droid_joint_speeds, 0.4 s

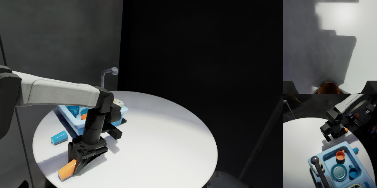R joints -7 144 125 -84 -1 4, 386 -40 20, -22 4 -97, -19 -98 0, 37. Camera 193 -361 431, 82 44 -36, 52 -85 13

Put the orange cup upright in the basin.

[0.00, -0.03, -0.01, 0.00, -0.01, 0.00, 1.00]
